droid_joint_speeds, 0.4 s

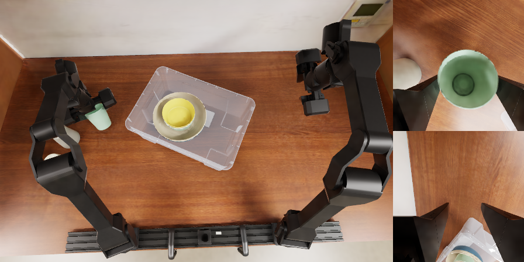R joints -9 111 109 -72 0 77, 424 -313 215, 29 -5 -96, -96 -8 -28, 50. L joints 19 124 99 -55 -1 -9, 430 396 75, 15 8 -99, 46 -89 0, 70. Camera 66 28 794, 36 -1 -93, -3 -100 0

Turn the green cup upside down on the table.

[0.00, 0.00, 0.00, 0.00, 0.00, 0.00, 0.43, 0.00, 0.02, -0.09, 0.31, -0.04, -0.01, 0.31]
